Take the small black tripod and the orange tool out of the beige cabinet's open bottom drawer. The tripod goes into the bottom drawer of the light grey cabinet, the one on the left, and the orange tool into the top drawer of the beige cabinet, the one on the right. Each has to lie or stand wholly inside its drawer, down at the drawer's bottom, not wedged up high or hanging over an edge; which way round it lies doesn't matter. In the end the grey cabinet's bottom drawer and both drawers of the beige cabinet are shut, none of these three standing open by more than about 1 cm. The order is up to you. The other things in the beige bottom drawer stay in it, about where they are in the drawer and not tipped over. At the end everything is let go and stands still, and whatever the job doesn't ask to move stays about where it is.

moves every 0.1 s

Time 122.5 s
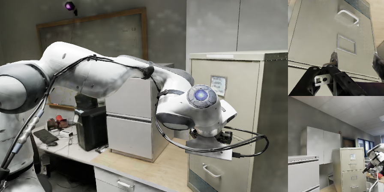C514 R565590421534569564411502545065e429518366

hold
hold
hold
hold
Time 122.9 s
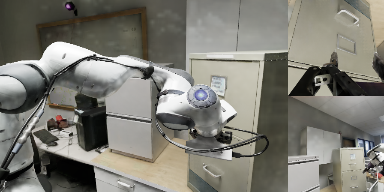C514 R565590421534569564411502545065e429518366

done
